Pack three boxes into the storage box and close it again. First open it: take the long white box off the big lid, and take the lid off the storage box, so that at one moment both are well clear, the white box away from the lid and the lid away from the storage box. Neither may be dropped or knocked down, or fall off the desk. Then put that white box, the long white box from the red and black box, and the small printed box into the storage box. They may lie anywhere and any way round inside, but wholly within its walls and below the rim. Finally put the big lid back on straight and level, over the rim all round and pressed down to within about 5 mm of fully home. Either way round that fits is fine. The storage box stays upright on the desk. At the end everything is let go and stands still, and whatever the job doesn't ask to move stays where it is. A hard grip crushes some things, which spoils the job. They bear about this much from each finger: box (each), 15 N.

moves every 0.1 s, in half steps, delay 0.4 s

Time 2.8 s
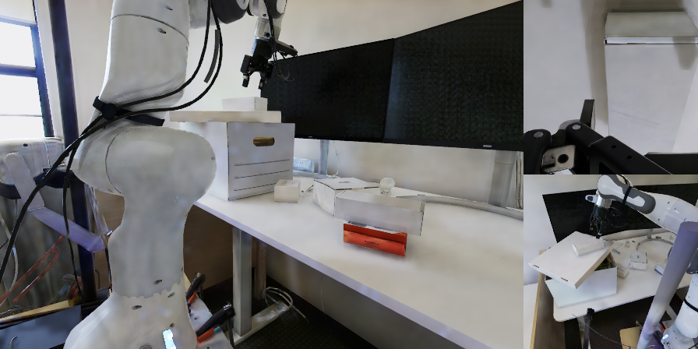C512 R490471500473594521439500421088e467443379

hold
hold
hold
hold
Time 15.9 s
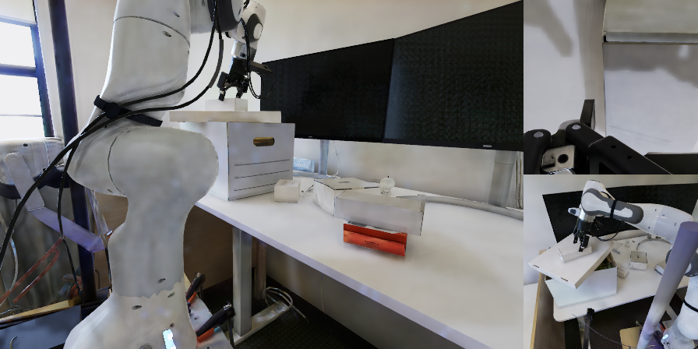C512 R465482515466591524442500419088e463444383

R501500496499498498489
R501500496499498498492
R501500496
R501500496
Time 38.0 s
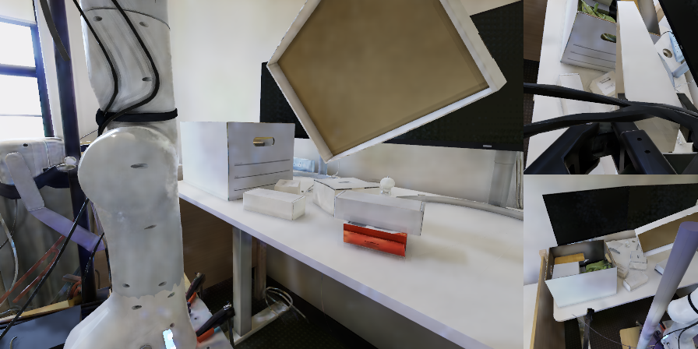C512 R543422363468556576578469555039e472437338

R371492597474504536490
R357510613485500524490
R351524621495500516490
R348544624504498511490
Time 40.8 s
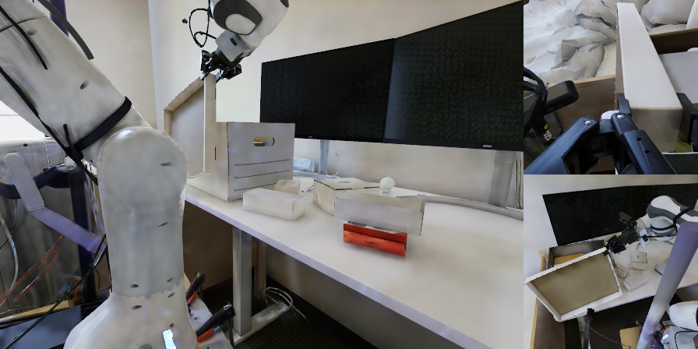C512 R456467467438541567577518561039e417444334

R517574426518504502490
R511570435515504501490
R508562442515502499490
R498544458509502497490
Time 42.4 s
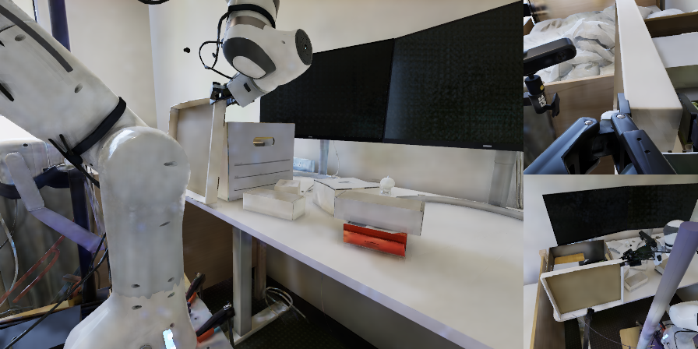C512 R465486450438524574578514561039e415446327

R505502502
R505502502
R505502502
R505500502
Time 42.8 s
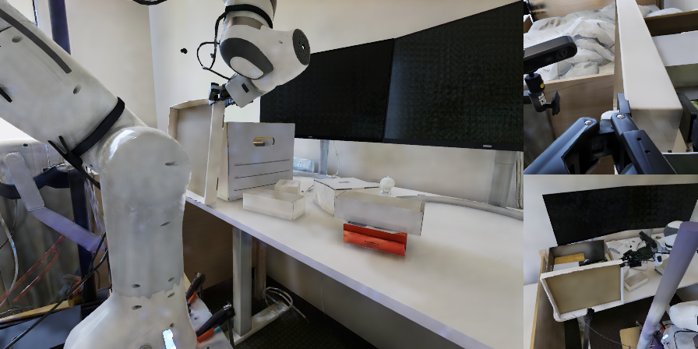C512 R465486450438525575578514560039e414447327

R503498503
R503498503
R503496503
R501496504
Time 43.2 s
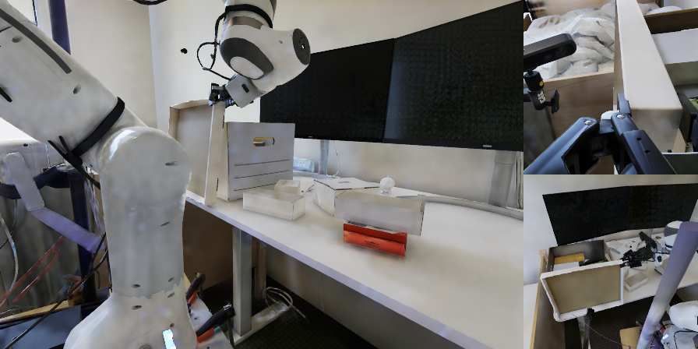C512 R465487450438526574579514560039e415447327

R501496502
R501496502
hold
hold
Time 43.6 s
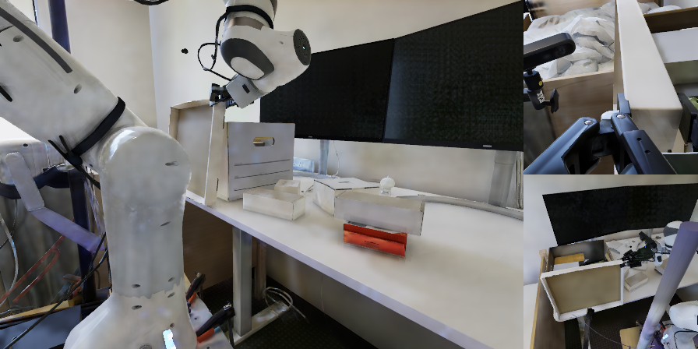C512 R465487450438526574579514560039e415446327

hold
hold
hold
R499498498501500502540
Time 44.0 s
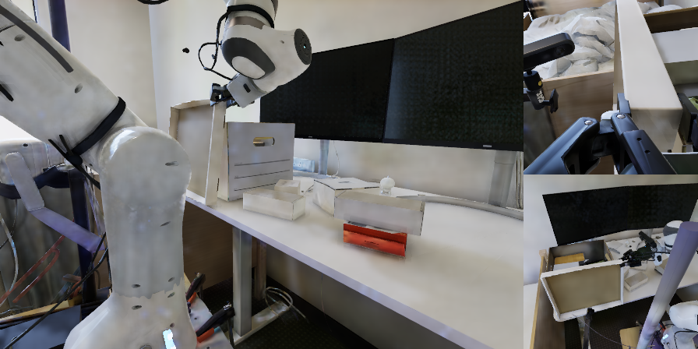C512 R466487450438526574578514560039e415446327

R499498498501500502540
R516490478501500502540
R534484457501500502538
R561496420496496493529
R579508392489492487520
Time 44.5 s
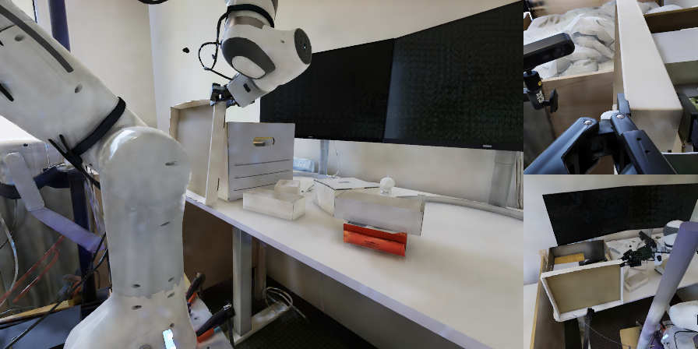C512 R466487450438526574578514560045e416446327

R587546385480484473511
R589580389472478461500
R580614411465472455500
R571634431462468450500
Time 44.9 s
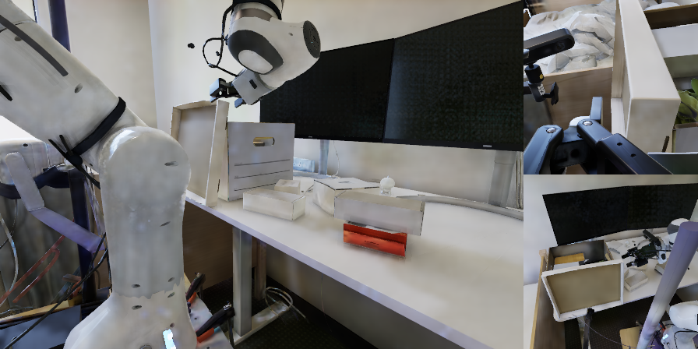C512 R473486442439530573579513560086e417445327

R571644472462468452500
R577650508464472451500
R589646520463472449500
R602640520461470448500
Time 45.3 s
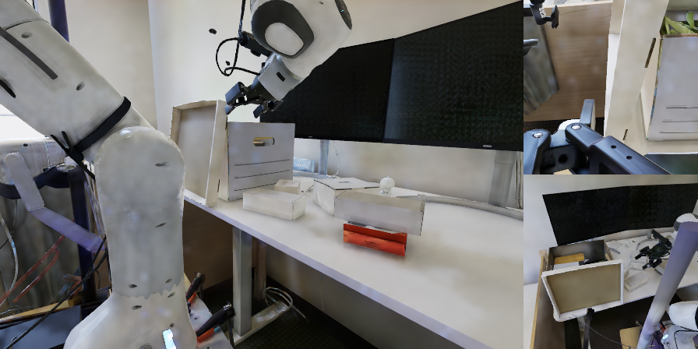C512 R485498428442552563576507564088e420443330

R597638511464470451500
R587636506466472457500
R553620505478478472500
R525604504486484484500
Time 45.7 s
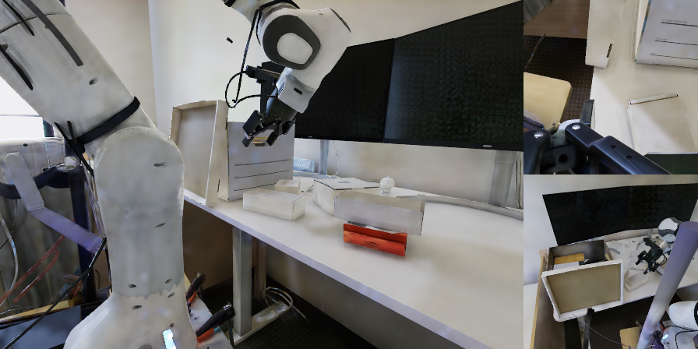C512 R497520427453577543569501572088e429439337

R508568499493490492500
R502542489497494497500
R499522484
R498512482
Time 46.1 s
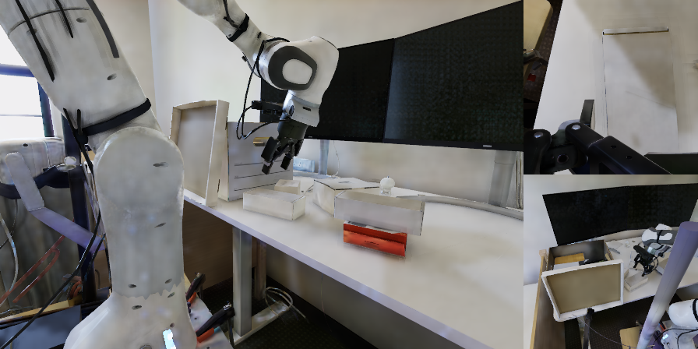C512 R509540430469592524560500580088e439436346

R496510482
R496510482
R496510482
R495508485
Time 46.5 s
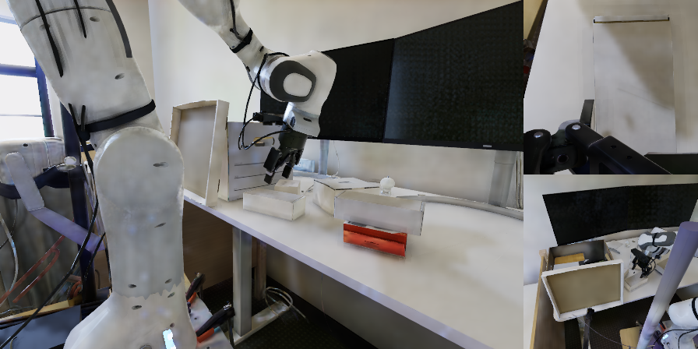C512 R509544431469592523559500580088e443435348

R497502491
R496498495
R497496499
hold
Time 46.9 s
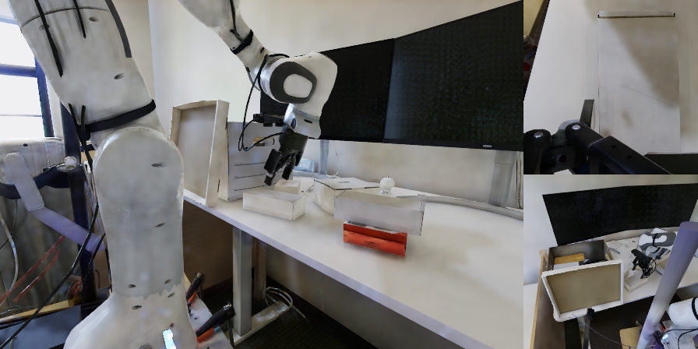C512 R509546429469592522558500581088e442435348

hold
hold
hold
hold
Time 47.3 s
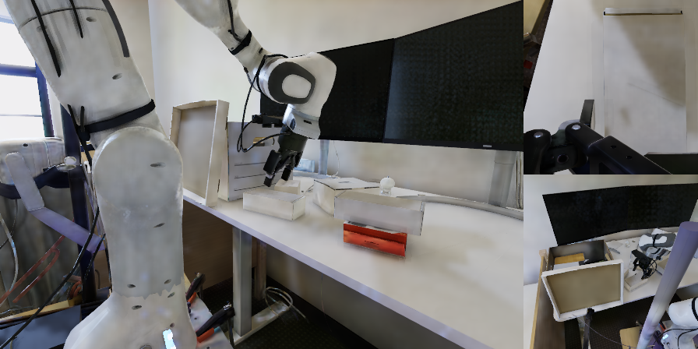C512 R509545429469593522558500582088e441435348

hold
R503506501
R503512501
R504518501
R504522501498498501500
R503524501
R503524503
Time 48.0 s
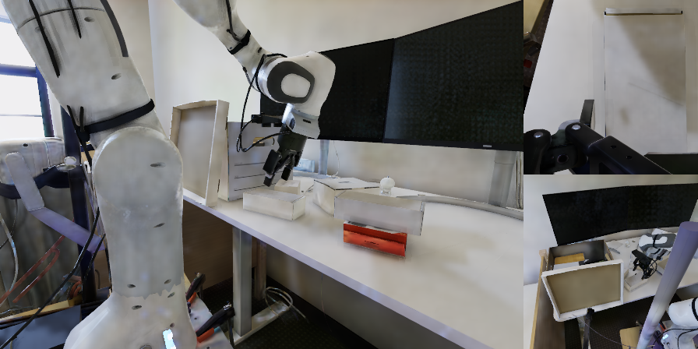C512 R509546428470593522558500581088e441436348

R503526503
R504526505
R504526505
R502526506
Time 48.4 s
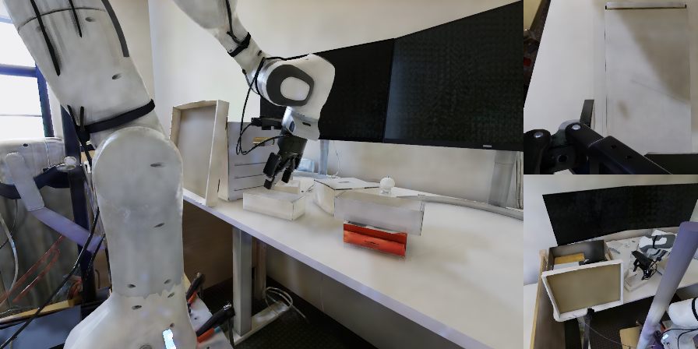C512 R509548428471593522558500581088e442435348

R502520506
R500514506
R500508506
R500506506
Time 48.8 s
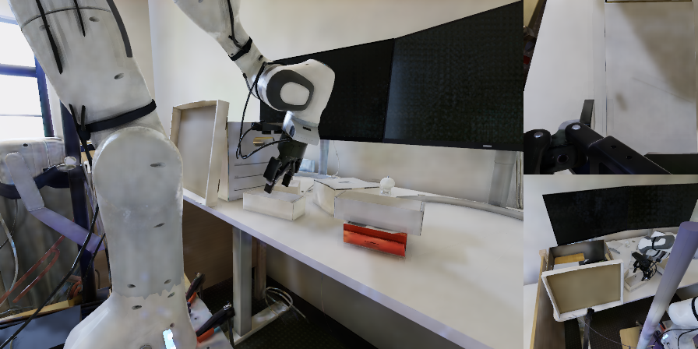C512 R509551428471593521558500581088e443435349

R500506506
R500506506
R500504506
R500504506
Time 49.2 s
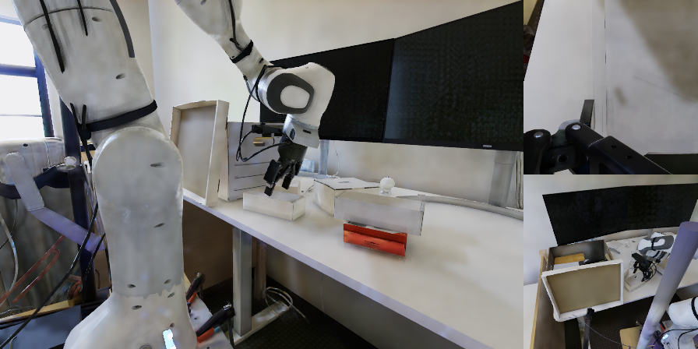C512 R509552428470593521558500581088e444435350

R499506509
R497510510
R495512510
R493514511
R492510509
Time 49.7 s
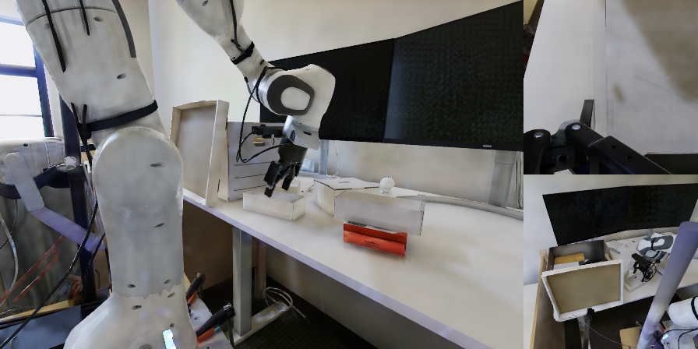C512 R509553428470593521557500582088e445435350

R492512509
R490512508
R488516508
R486518509
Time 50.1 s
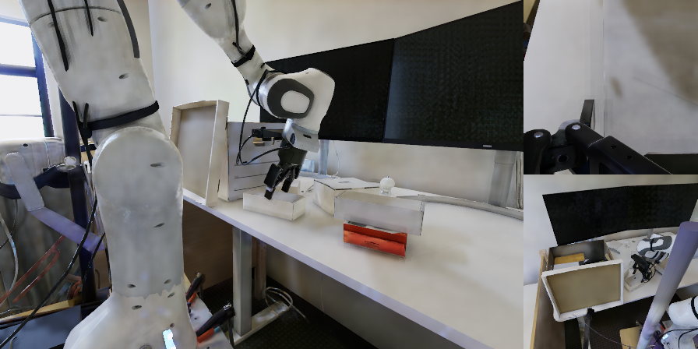C512 R509555428470593520557501582088e446435351

R487514506
R489508506
R491502505
R493500504504500501489
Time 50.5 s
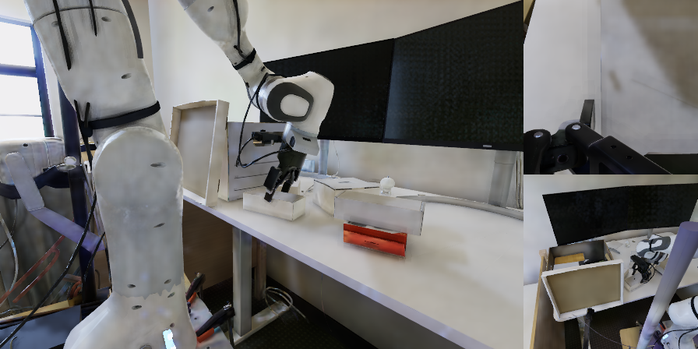C512 R509557429470593520557501582088e448435352

R492498503503500501489
R496498499503500501492
hold
R499498496
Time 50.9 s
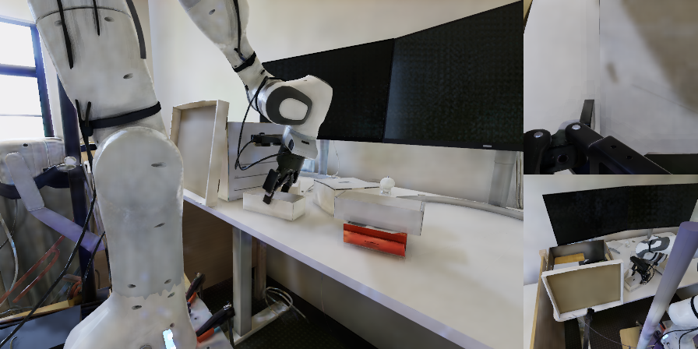C512 R508559430469593520557501582085e449435352

R499498496
R499498496
R499498496
hold
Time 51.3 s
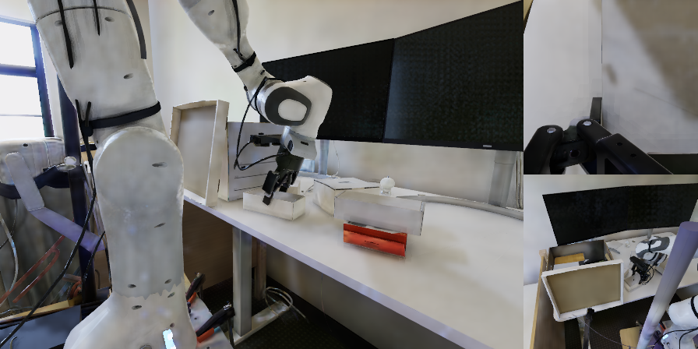C512 R508559430469593521557500582077e449435352

hold
R499492498
R499486498
R500480500
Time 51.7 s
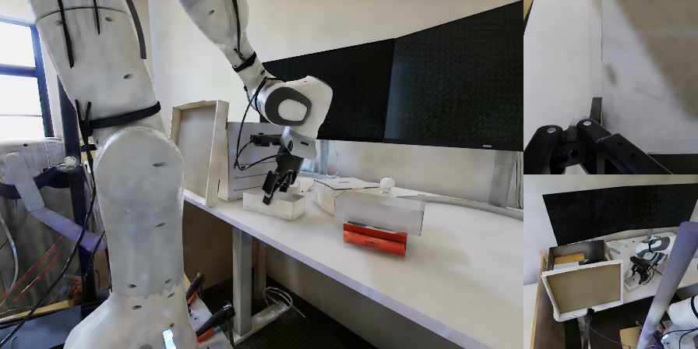C512 R507559430469593522557500582077e448435352

R500476500
R497474499
R496472499
R496470499
R496470499
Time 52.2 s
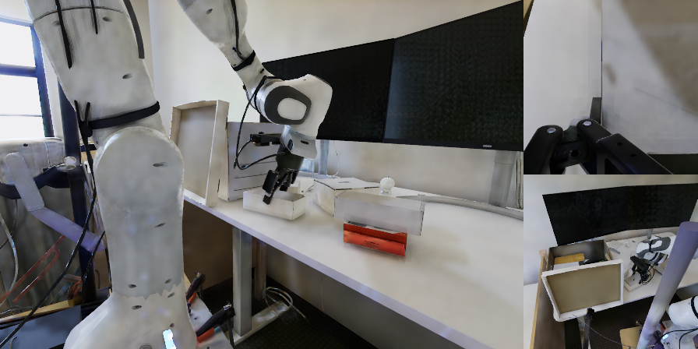C512 R508557430470593522557499582077e447435351

R496474499
R496480501
R496484501
R496488501
